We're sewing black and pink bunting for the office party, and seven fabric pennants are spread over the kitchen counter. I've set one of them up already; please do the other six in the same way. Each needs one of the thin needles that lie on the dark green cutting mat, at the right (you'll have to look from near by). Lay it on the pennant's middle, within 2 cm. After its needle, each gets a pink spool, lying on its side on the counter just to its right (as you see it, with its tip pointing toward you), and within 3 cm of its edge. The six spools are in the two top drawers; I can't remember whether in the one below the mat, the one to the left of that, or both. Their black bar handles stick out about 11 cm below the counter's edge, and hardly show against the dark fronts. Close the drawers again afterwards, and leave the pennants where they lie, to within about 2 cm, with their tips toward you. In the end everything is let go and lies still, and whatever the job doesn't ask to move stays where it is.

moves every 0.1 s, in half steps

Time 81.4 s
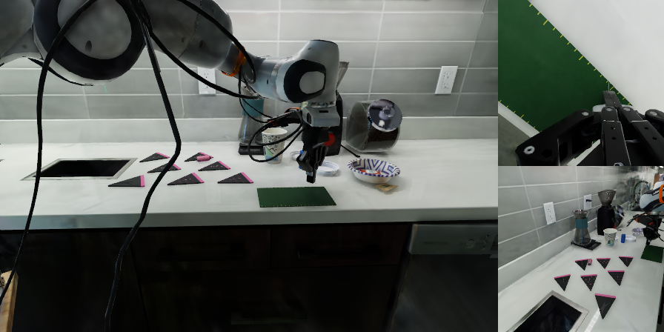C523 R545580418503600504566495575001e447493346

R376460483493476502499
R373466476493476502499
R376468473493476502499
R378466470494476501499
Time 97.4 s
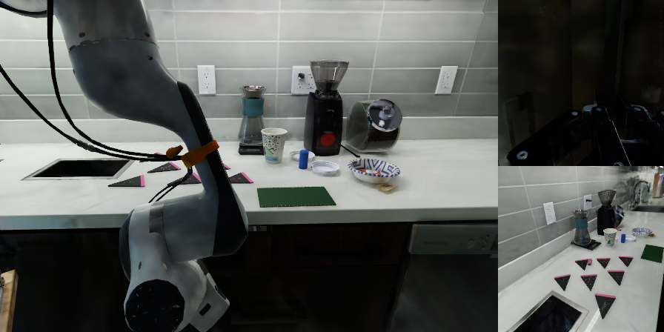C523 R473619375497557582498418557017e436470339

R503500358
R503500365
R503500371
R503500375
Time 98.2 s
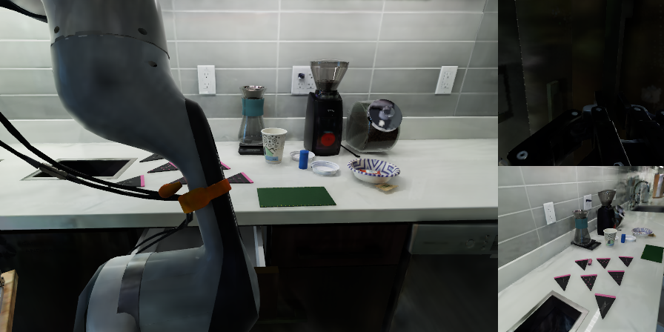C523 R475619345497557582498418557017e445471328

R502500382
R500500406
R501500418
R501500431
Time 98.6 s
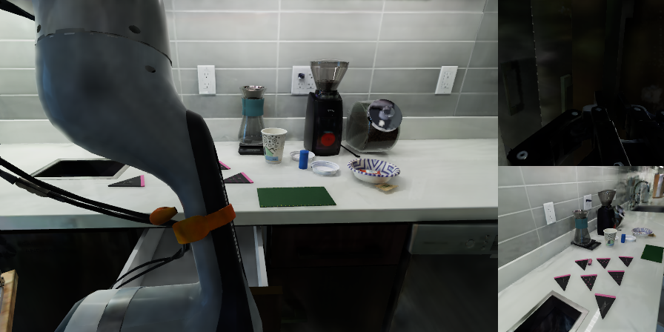C523 R475619333498557582498418557017e449473324

R500500440
R500500443
R499500447
R500500453
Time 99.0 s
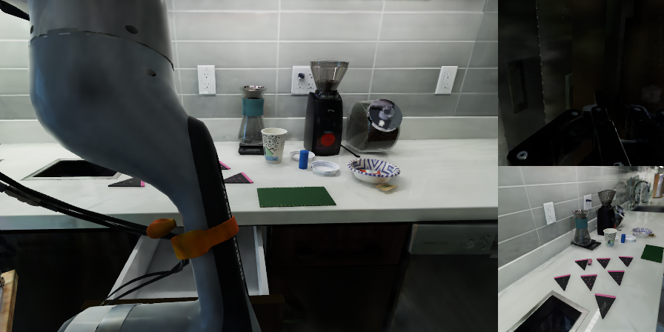C523 R475619328498557582498418557017e450474322

R499500454
R499500454
R499500454
R500500453
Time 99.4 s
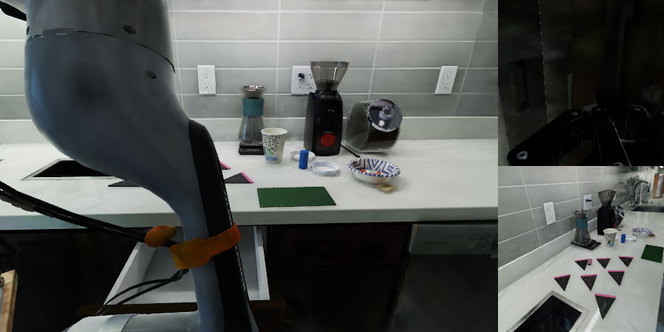C523 R475619326498557582498418557017e451474321

R499500457
R499500464
R498500469
R499500472
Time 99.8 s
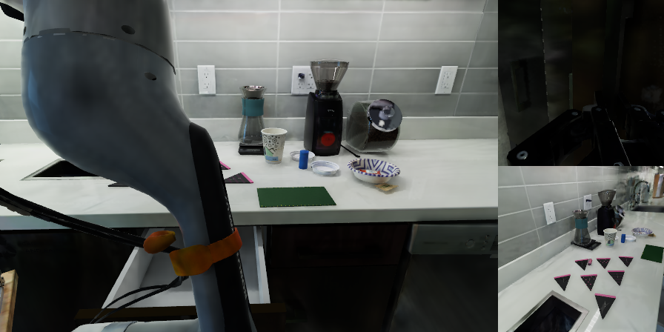C523 R475619324498557582498418557017e452475320

R497500473
R497500473
R499500474
R498500479
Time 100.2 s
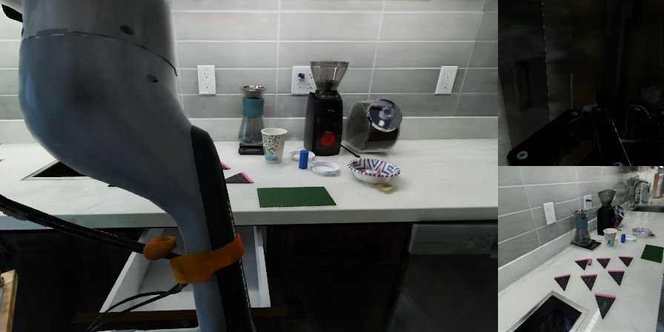C523 R475619322498557582497418557017e452475319

R498500489
hold
R496500505
R497500508
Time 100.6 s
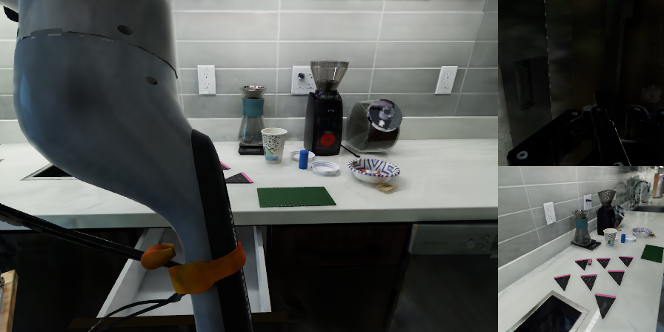C523 R475619320498557582497418557017e453475319

R497500508
R497500508
R497500508
R497500508
R497500508
R497500508
R497500508
R496500522
R497500535
R495500564
R495500588
R494500605
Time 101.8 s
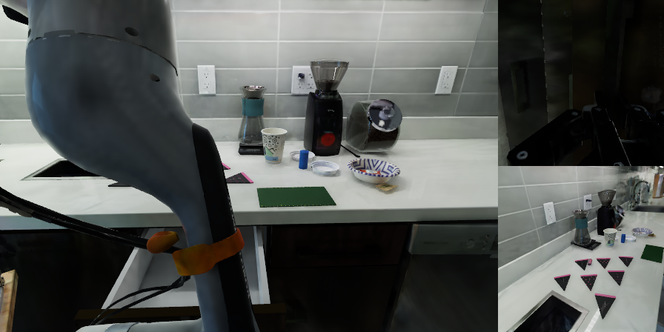C523 R475619326497557582497418557017e451475321

R494500615
R493500617
R494500612
R494500605
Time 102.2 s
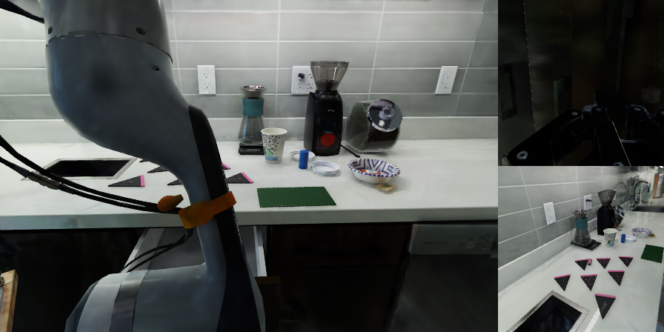C523 R475619342496557582496418557017e446472327

R495500601
R495500598
R495500598
R495500598
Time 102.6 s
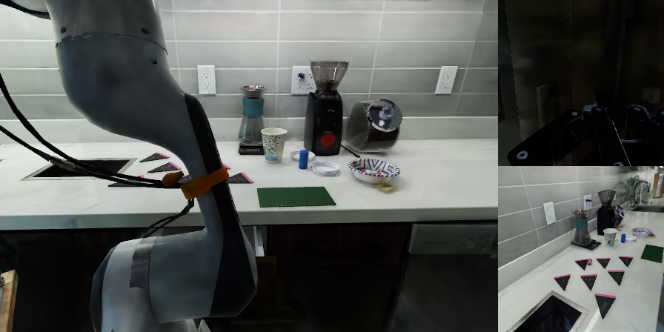C523 R474619356497557582496418556017e442470331

R495500598
R496500599
R496500596
R495500574
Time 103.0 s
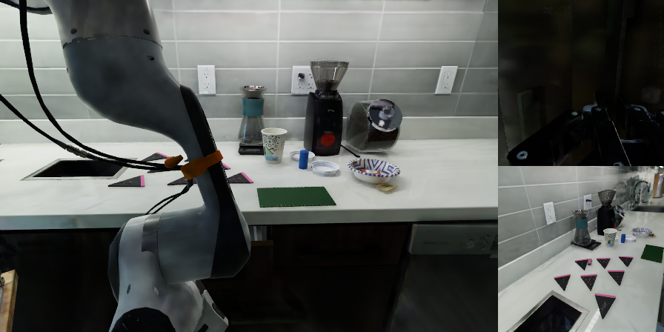C523 R474619369497557582496418557017e439469335

R497500565
R497500555
R498500550
R497500548
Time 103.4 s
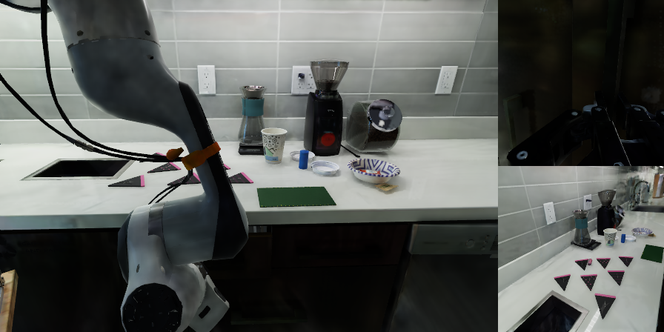C523 R473619376497557582496418557017e437469337

R497500538
R497500535
R497500530
R497500530
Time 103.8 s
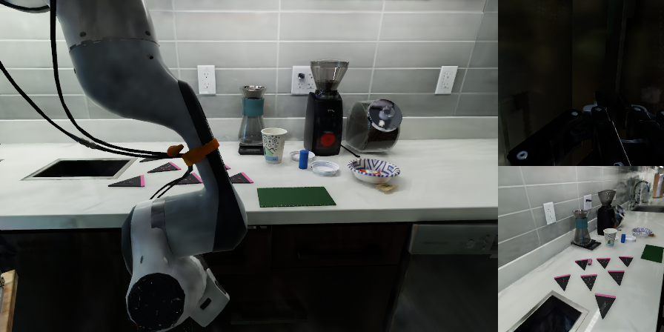C523 R473619380497557582496418557017e436469338

R497500530
R497500530
R497500530
R498500526
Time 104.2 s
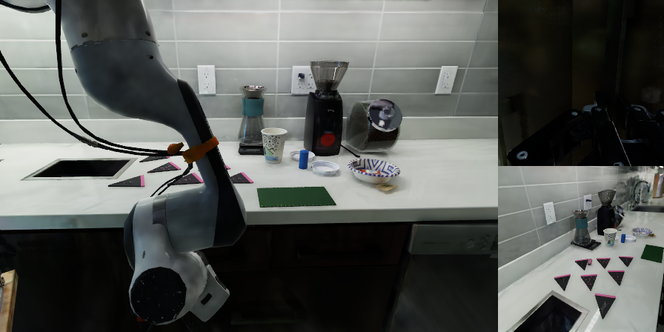C523 R473619382497557582496418557017e435469339

R499500522
R498500516
R498500513
R499500512
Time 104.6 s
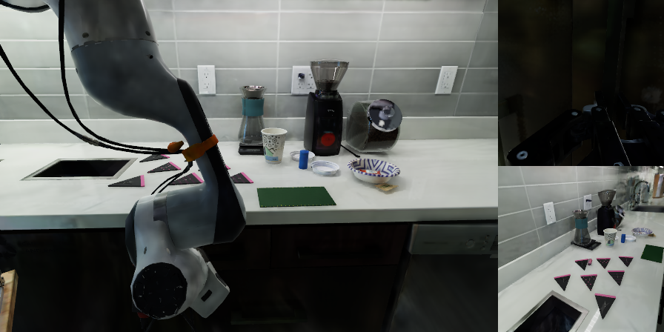C523 R473619384497557582496418557017e435469339

R498500509
R498500506
R498500506
R498500506
R498500506
R498500506
R498500506
R498500506
R498500506
R498500506
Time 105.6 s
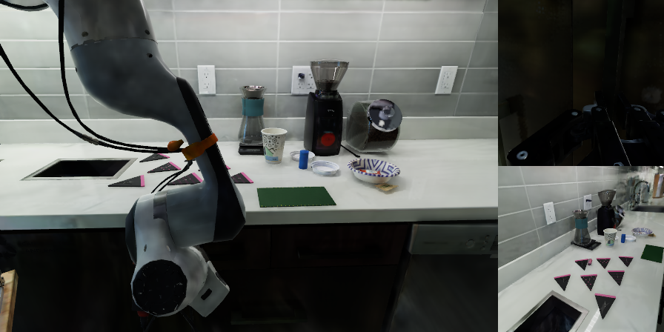C523 R473619384497558582497418558017e435469339

R500500497500502503525
R498500489500502503525
R501492476500502503525
R504480461502502501517
